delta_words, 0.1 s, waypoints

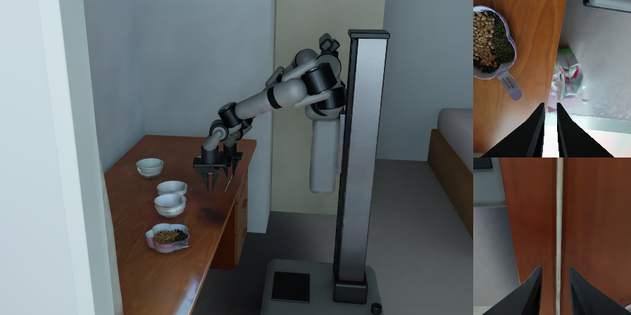R -27 809 2012, 0 100 0, -99 0 16, 24. L -82 636 1468, 0 100 0, 100 0 1, 10. Camera 845, 0 34 94, 100 0 0

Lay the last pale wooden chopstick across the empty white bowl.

R left 3 down 6 near 3 tipaway 0 open 2 L right 0 ccw 1 open 1
